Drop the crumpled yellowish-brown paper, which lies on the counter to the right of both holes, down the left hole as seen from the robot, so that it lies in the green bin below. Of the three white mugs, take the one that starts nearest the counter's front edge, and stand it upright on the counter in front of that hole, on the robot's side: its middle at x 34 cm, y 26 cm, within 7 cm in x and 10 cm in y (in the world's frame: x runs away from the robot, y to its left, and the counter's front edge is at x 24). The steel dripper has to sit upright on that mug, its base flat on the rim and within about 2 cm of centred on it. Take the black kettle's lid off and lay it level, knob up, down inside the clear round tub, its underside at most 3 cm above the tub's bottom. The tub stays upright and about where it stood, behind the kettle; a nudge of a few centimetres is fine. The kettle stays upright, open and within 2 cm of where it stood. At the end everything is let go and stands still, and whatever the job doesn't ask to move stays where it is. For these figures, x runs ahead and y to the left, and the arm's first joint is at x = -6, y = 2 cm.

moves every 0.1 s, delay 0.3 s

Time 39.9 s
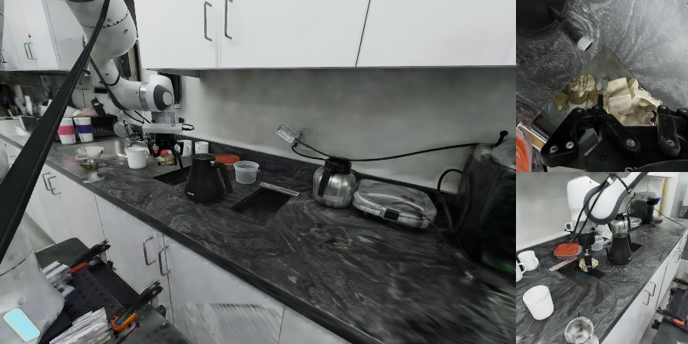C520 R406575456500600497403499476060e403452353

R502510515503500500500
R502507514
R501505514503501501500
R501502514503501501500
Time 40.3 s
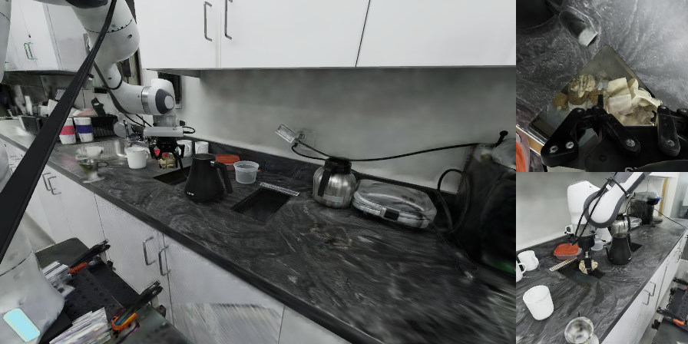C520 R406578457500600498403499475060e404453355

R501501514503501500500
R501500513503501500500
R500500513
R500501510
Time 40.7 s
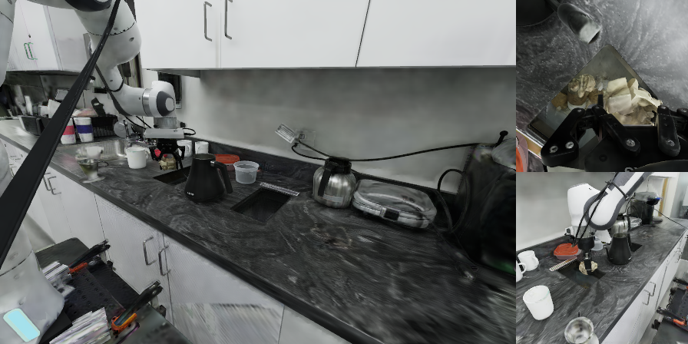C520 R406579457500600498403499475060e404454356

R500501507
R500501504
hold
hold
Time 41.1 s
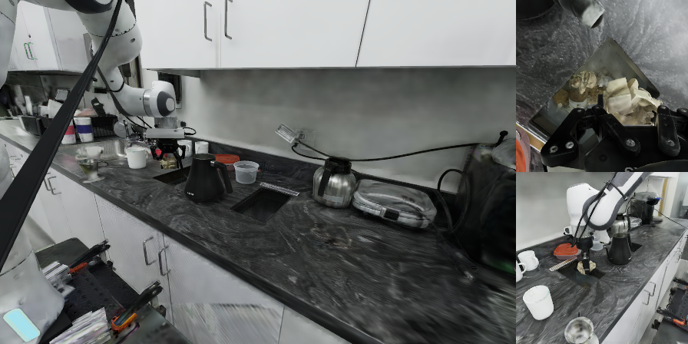C520 R406579460500600500403500476060e404454357

hold
hold
hold
hold
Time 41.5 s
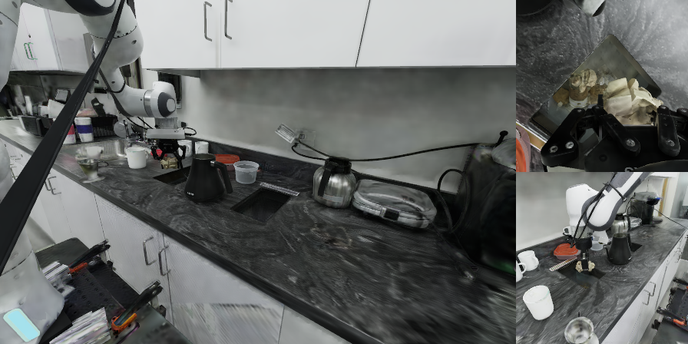C520 R406580461500600500403500476060e404455358

hold
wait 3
R501500498500500500527
R501500498500500500527
R500500498500500500525
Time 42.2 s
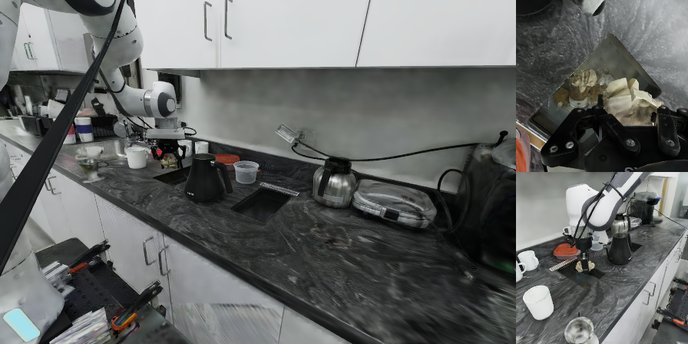C520 R406580461500600500403500476060e404455358

R500500499500500500517
R500500499500500500508
hold
hold
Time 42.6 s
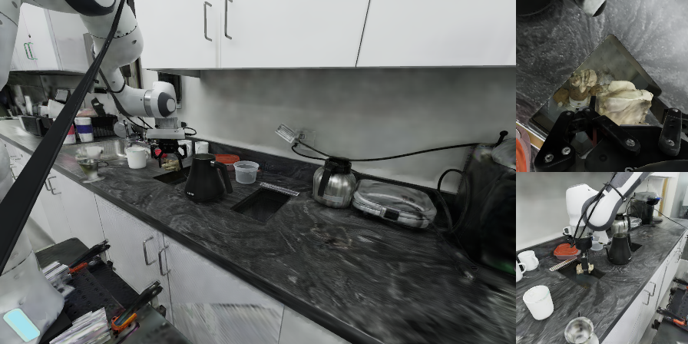C520 R407580461500600500403500476084e404455358

hold
hold
hold
hold
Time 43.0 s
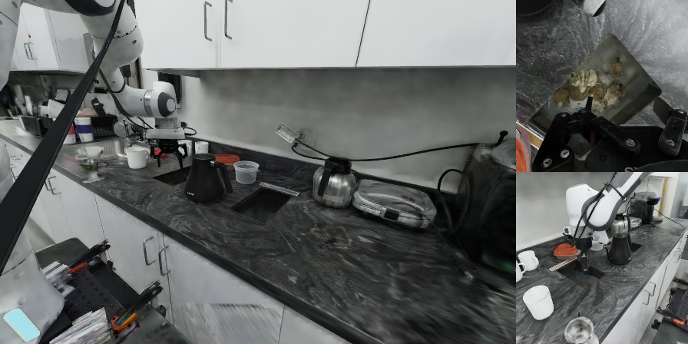C520 R407580461500600500403500476088e404455358

hold
hold
hold
hold
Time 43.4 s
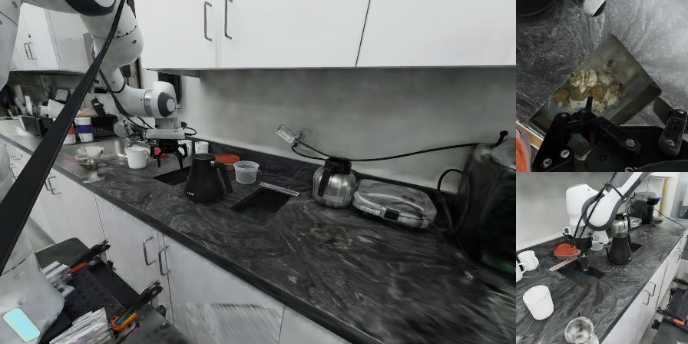C520 R407580461500600500403500476088e404455358

hold
R487483505503502501500
R474467511505505501500
R461453516508508501500
R451445518509510502500
R446446519509510503460
R445450520508510503460
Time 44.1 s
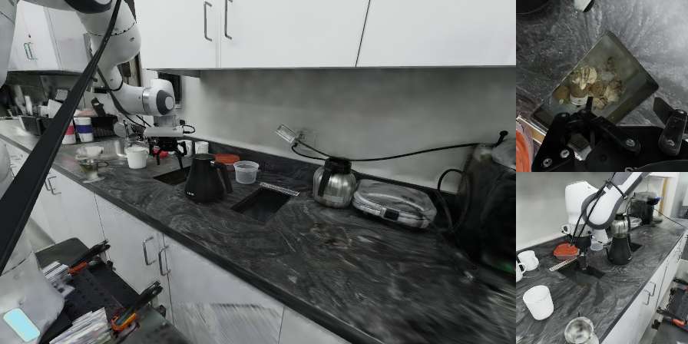C520 R404576463500600503402501479088e403454356

R448461519507509504460
R451470520505508504469
R456477519504507504478
R457481520503506504487
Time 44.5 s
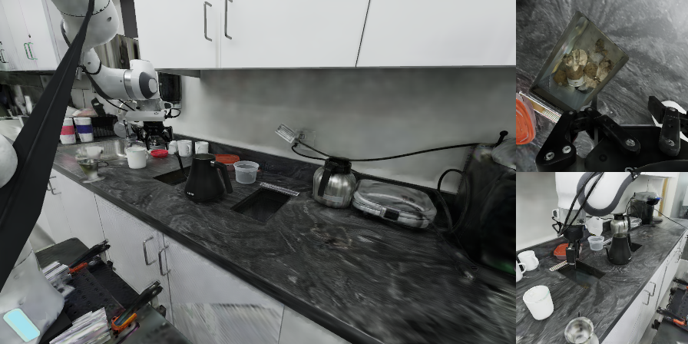C520 R387559469502599515401503488066e396449350

R458483521503506503500
R460485521502505502500
R470491518501504501500
R474494517500503501500
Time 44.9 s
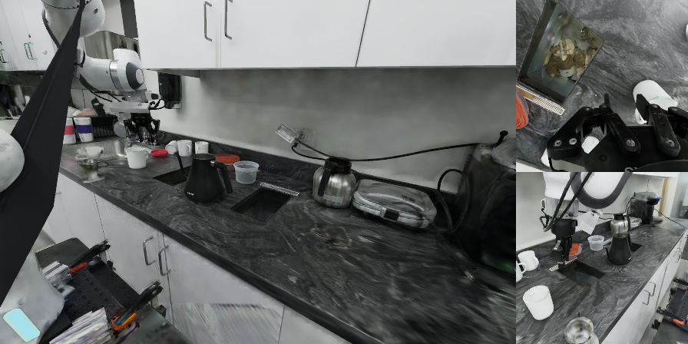C520 R376552473500598519400502494044e393449350

R479497516500503501500
R481497515499503501500
R482498514
R484498512499502501500
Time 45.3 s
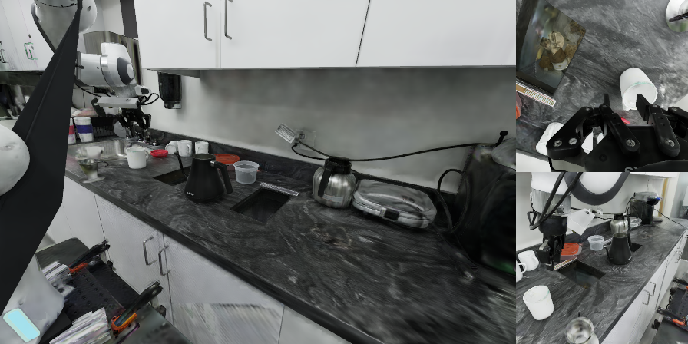C520 R366548477500597524400501498044e391449351

R486499511
R488499510
R489499510
R489500509498502500500
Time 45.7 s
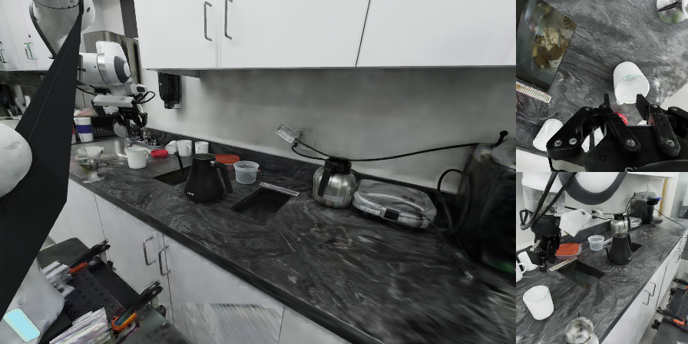C520 R362547479500597526400500500044e390450352

R490500508
R492501507
R495502506
R497502506
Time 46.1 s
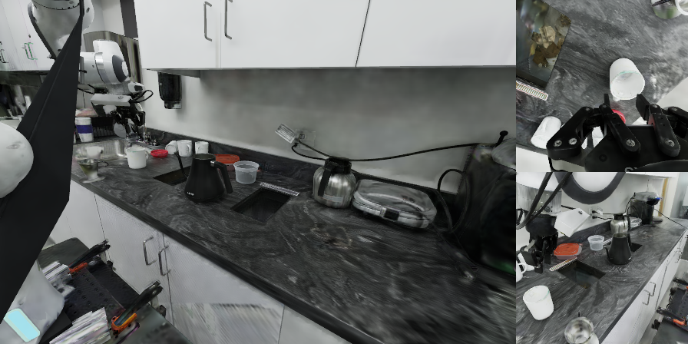C520 R360546480500596526400500501044e390450353

R498503505
R498503505
R497502505
R497502504
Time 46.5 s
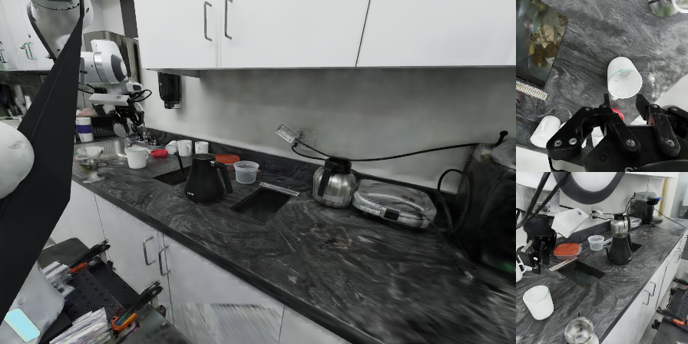C520 R358545481501596527400500502044e390451353

R498501502
hold
hold
R500499499
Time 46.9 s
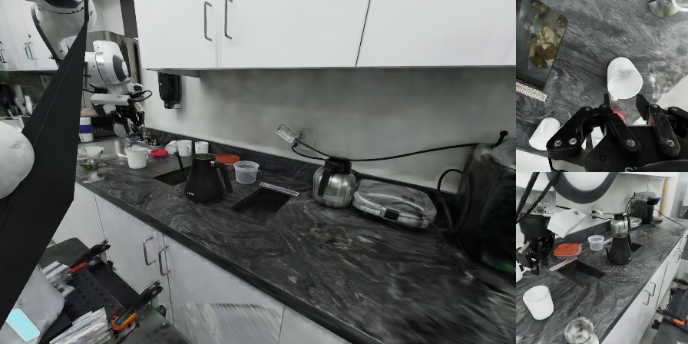C520 R358546482501597524400500502044e390452355

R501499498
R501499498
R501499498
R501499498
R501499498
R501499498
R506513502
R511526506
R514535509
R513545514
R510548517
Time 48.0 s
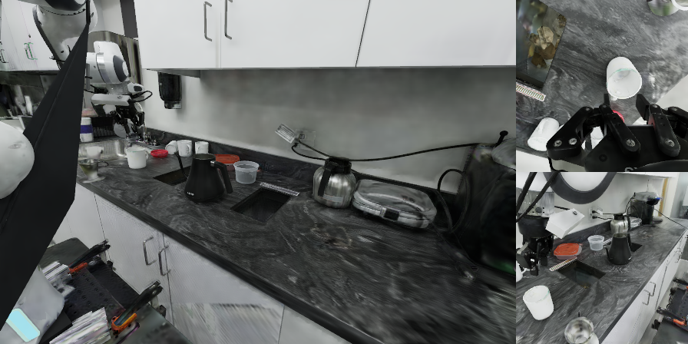C520 R358547482501597523400501502044e390453357

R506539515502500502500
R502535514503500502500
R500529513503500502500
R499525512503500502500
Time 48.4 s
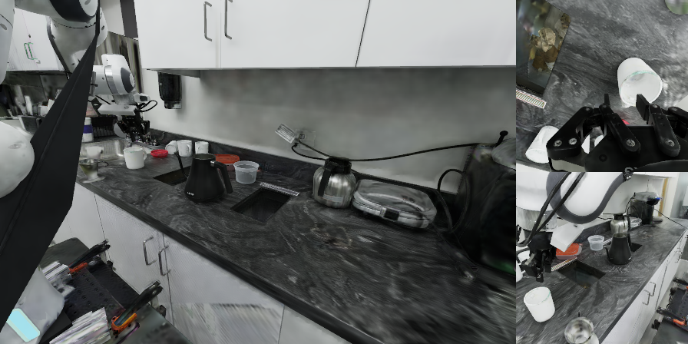C520 R362558484502598522400501502044e391456361

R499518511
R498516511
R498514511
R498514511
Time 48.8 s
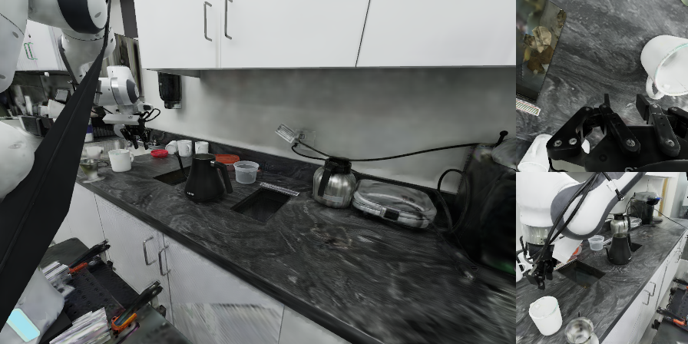C520 R363566486501598522400500502044e392459365

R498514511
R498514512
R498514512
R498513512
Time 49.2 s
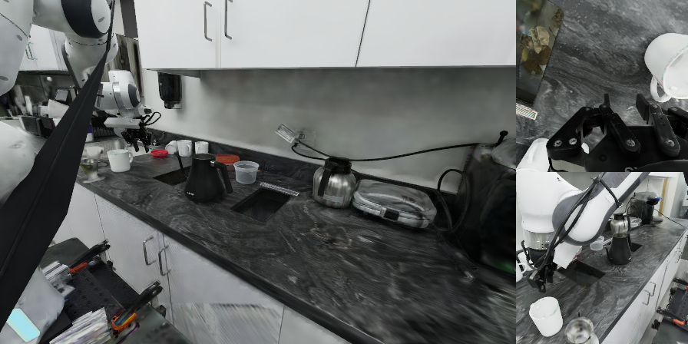C520 R363569486501598522400500502044e393460367

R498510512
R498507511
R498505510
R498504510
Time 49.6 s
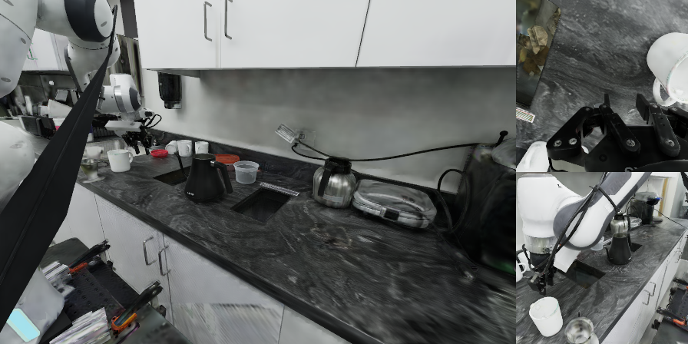C520 R363572487501598522400500502044e393462368

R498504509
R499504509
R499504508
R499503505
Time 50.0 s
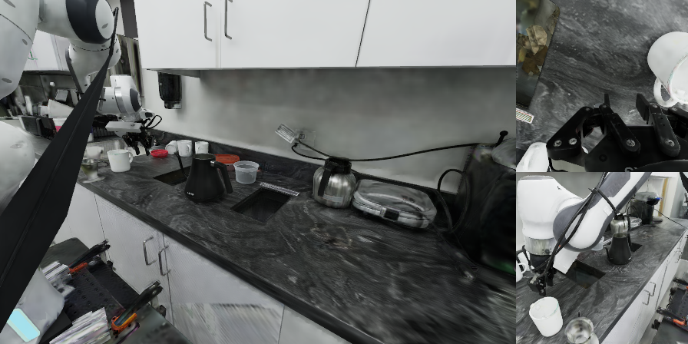C520 R363573487501597522400500502044e393462369

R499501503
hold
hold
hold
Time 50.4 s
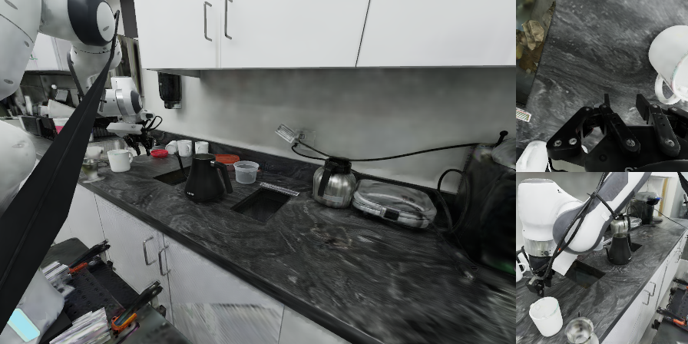C520 R363574489500597524400499502044e392463370

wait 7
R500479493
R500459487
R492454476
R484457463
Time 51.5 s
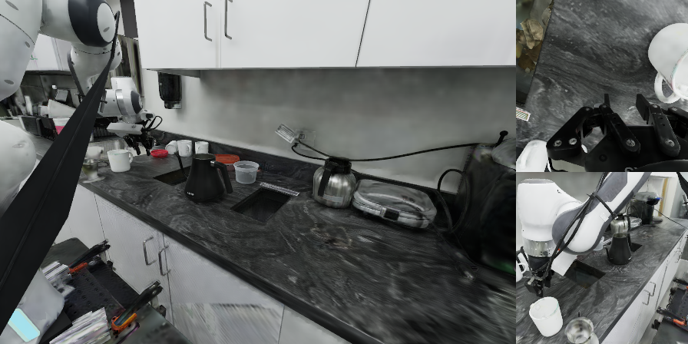C520 R362574490500597525400499502044e392463370

R480469456497500500500
R477488450496500500500
R475502450496500501500
R477509455496500501500
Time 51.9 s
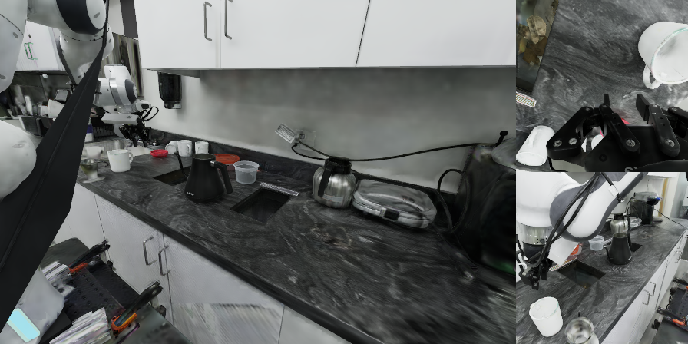C520 R359562488501596527400500502044e391458364

R484517468497501501500
R491520481
R496522491
R500517496
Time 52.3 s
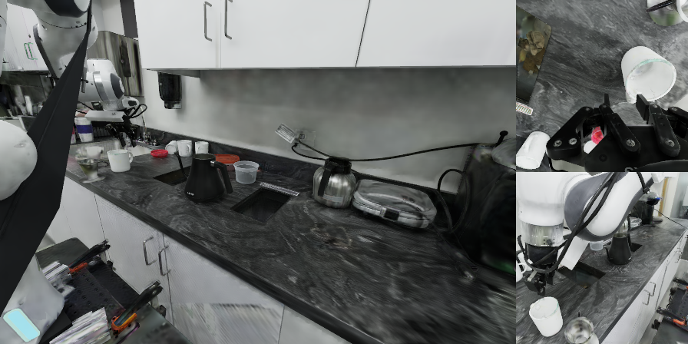C520 R352562477502597525400501501044e389454359

R500517500
R499516501
R498516501
R498515501
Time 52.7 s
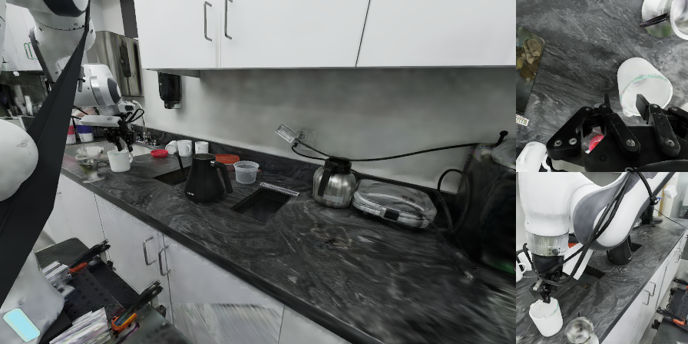C520 R351567474501597524400501502044e388454359

R498514502
R499513502
R499513503
R498510503
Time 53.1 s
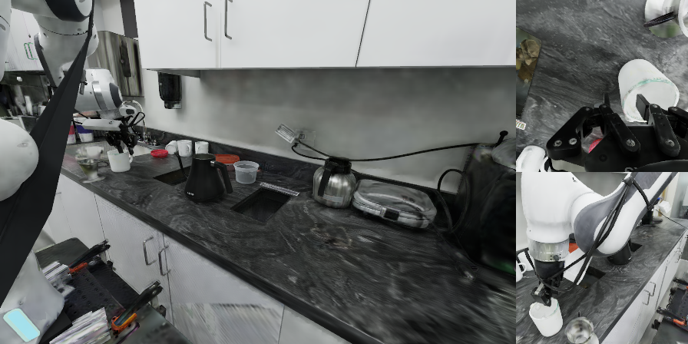C520 R351570474501597524400501502044e388455361

R498508502
R498505502
R498503502
R498502502
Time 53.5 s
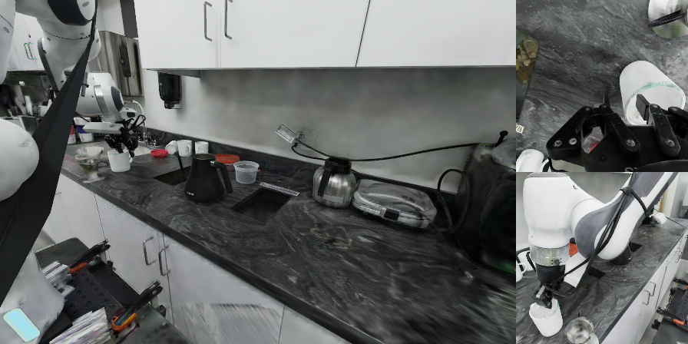C520 R351573475501597524400501502044e388456362

R498502502
R498502502
R499502501
hold
hold
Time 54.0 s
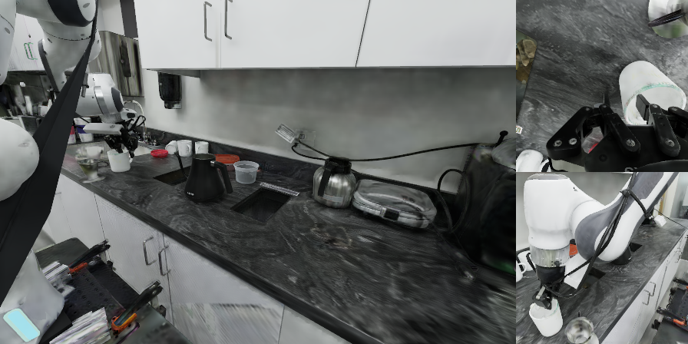C520 R351573475501597524400500502044e388457362

hold
hold
hold
R500499501500500500460
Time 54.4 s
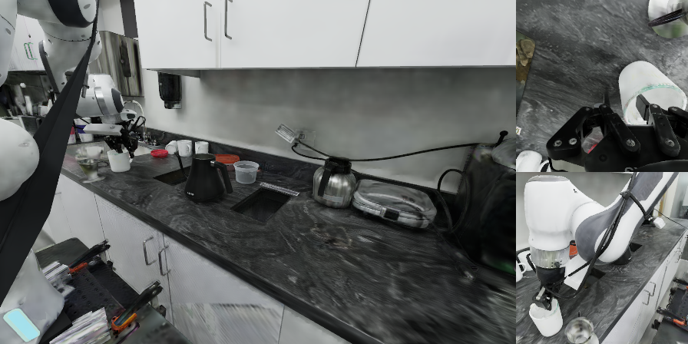C520 R351574475501597524400500502044e388457363

R500500500500500500460
R500500500500500500460
R500500500500500500467
R500500500500500500477
R500500500500500500486
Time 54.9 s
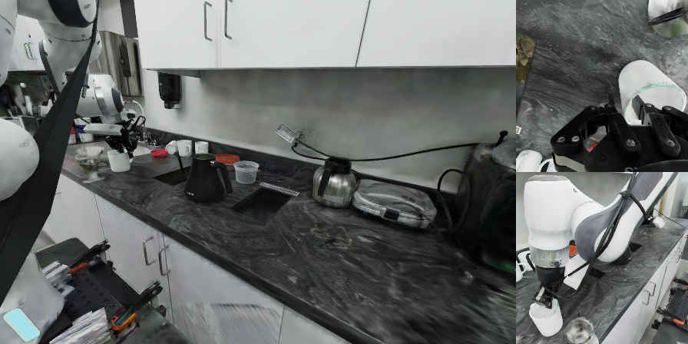C520 R351574475501597524400500502028e388457363

R500501499500500500491
R500501499500500500491
R500501499500500500491
hold
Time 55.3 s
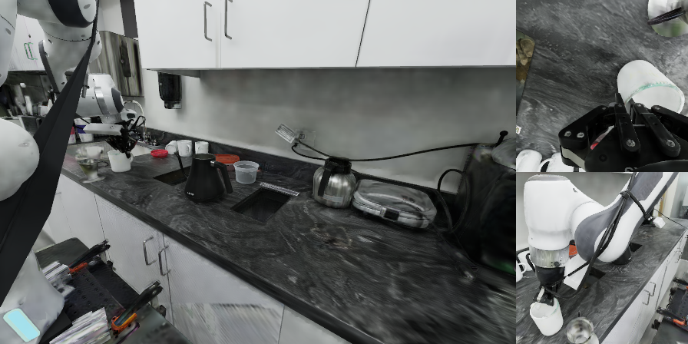C520 R351574475500597524400500502009e388457363

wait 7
R503478499
R506456498
R516439490
R526427481
R534440469
R538459459
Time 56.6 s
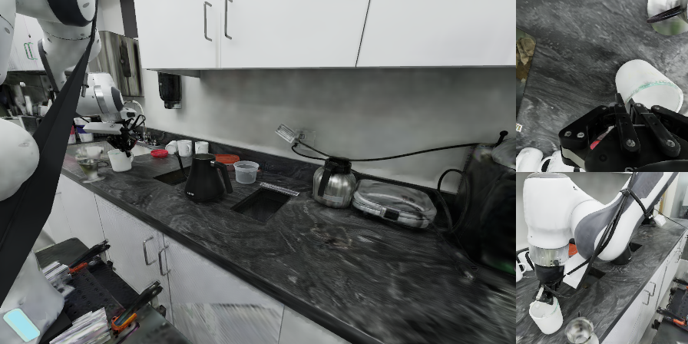C520 R351570476501597525400500503008e388455360

R539479451498498500491
R528489459498497500491
R527492461499497501491
R527492463500497501491
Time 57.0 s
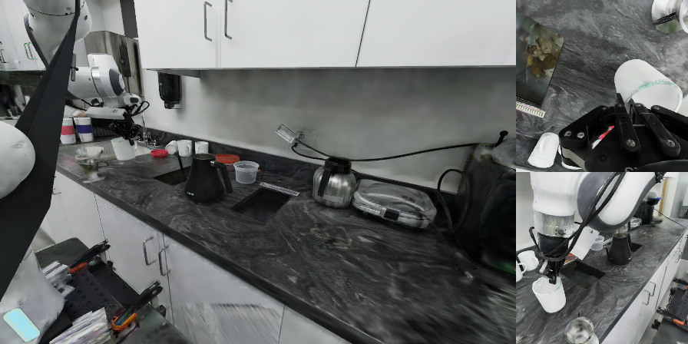C520 R360557472501597526400500504008e389449351

R531492461501497501491
R525490469
R527489468
R529490467
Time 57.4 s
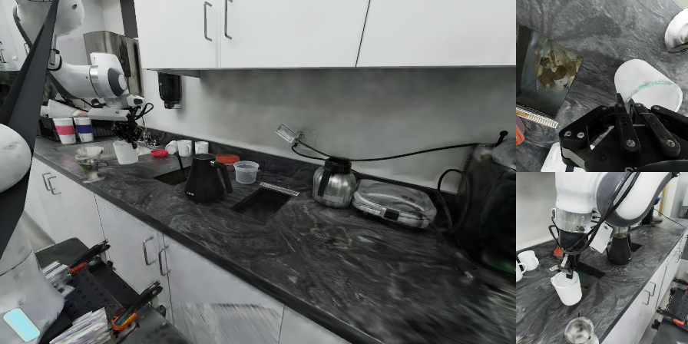C520 R368559462501597523400501504008e389446343

R533491463
R527490471
R528490469
R529490468502498501491
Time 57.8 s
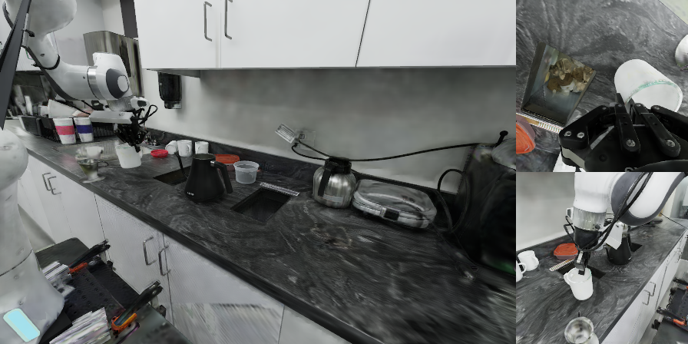C520 R376560454501597523400500503008e389443335

R533491464502498501491
R526490472503498501491
R527492471503498500491
R528495470503498500491
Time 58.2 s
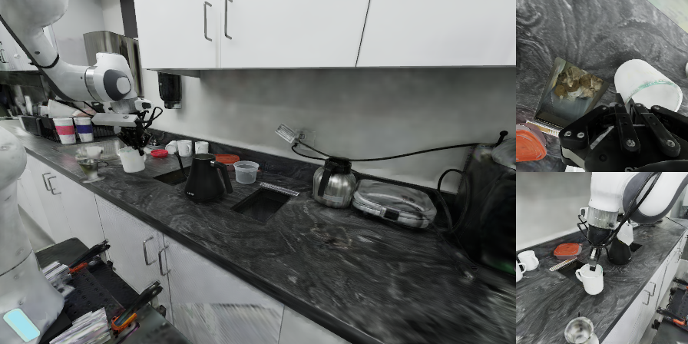C520 R384561445501598522400500503008e388442328

R531498467503498501491
R524496475503498501491
R519502481503498500491
R512507487503498500491
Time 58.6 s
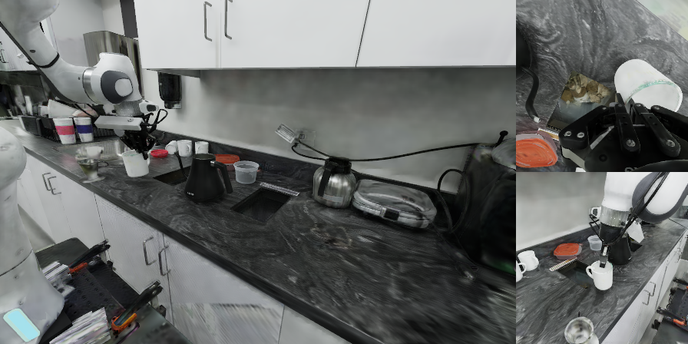C520 R392562437501598522400500503008e387441322

R509511490
R509511492
R508508496
R507506499
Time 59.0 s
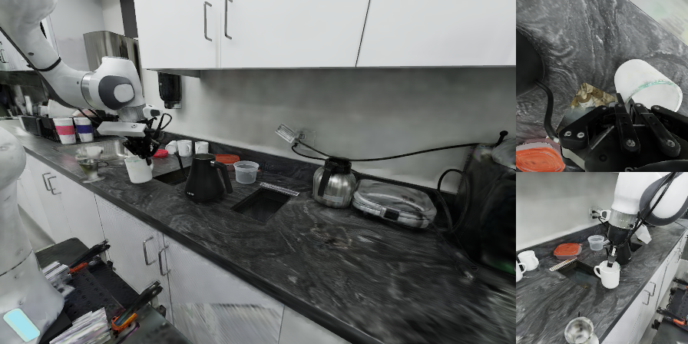C520 R398567431501597523400501503008e387440319

R505504502
R505504503
R504504503
R505504503
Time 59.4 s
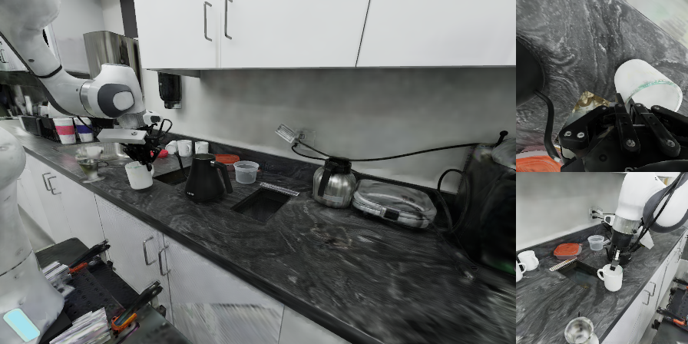C520 R399571429501597523400501503008e387441321

R505504503
R505503502
R504502501
R504502500
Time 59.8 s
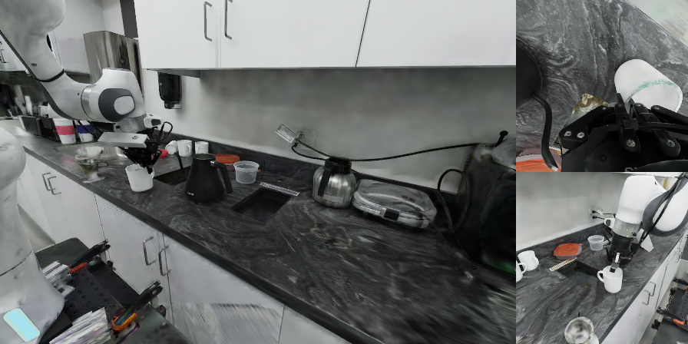C520 R399573430501597524400500503008e388441322

R504502499
R504502499
R504502499
R504502499
R503502499
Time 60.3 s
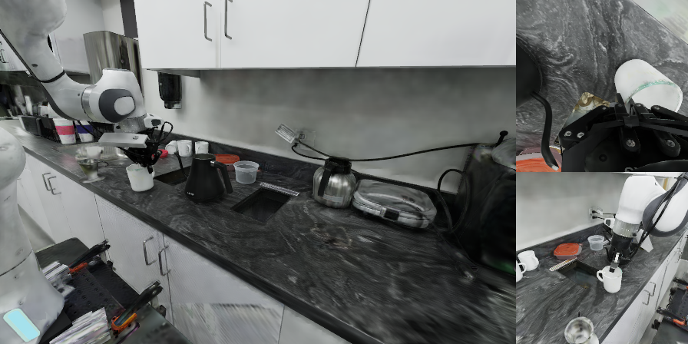C520 R399573430501597524400500503008e388441323

R501502499
R500502499
R499502498
R499502498
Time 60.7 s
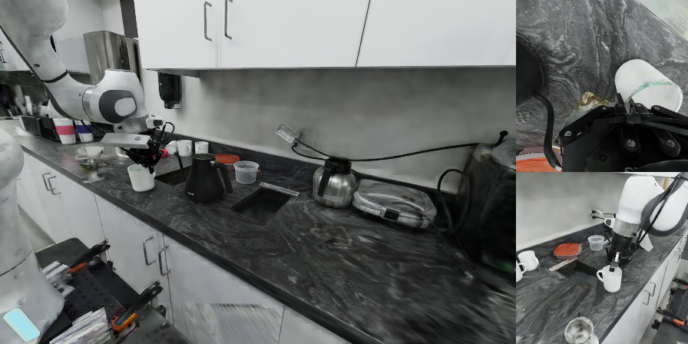C520 R400573430500597525400500502008e388441323

R499502498
R499502498
R499502498
R499502498
R499502498
R499502498
R499501498499500500531
R499501498499500500531
R499501498499500500531
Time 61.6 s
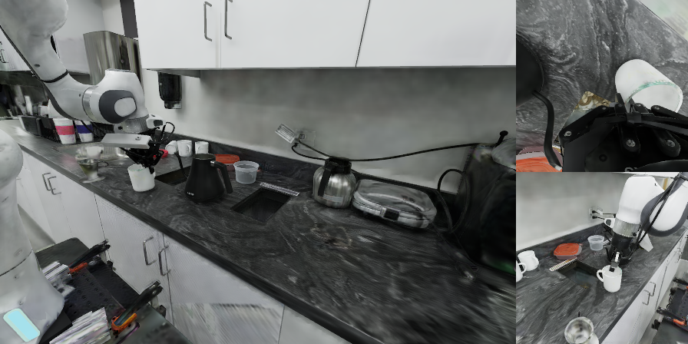C520 R400573430500597525400500502008e388441323

R499497503500500500522
R500493506501501500513
R501492506501501500505
R501493506
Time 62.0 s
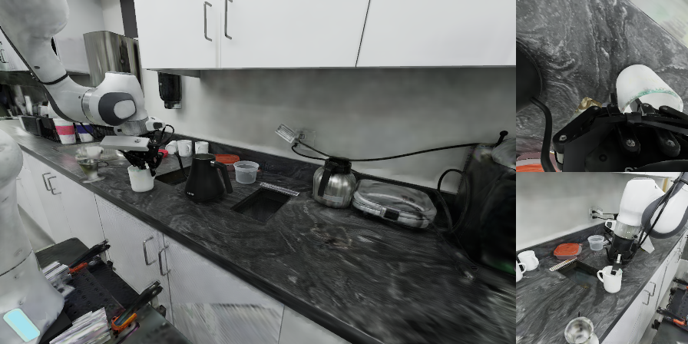C520 R400575428500597523400500501035e388441324

R501494504
R501496502
R500498500
R500499498
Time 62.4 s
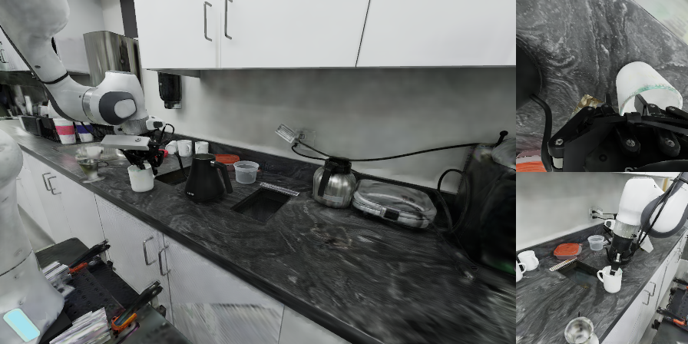C520 R400574430500597524400500501040e388441324

R500499498
R500500497
R500500497
R500500497
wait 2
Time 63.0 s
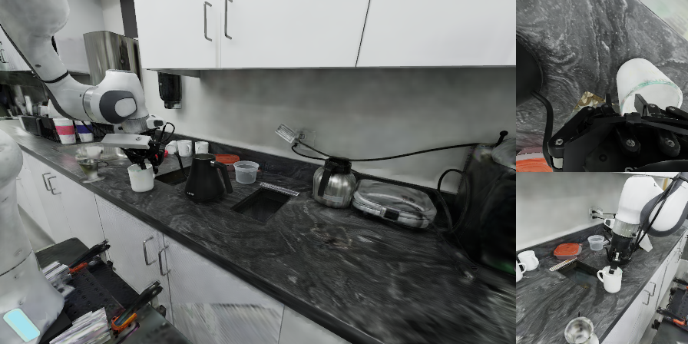C520 R400573430500597525400500502040e388441324

hold
hold
hold
R500478500
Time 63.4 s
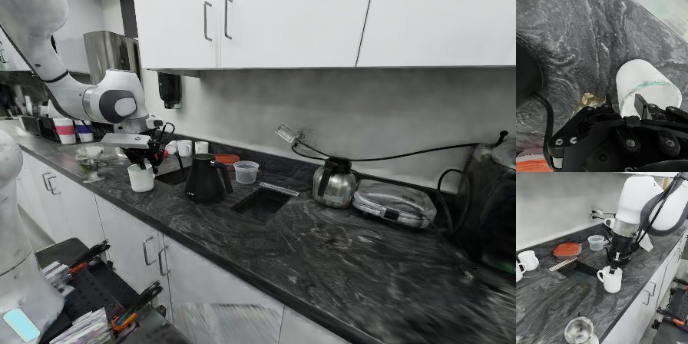C520 R400573430500597524400499502040e388441323

R500456500
R490438502501501500540
R479429504501502500540
R464447505500504501540
R452467506500506501537
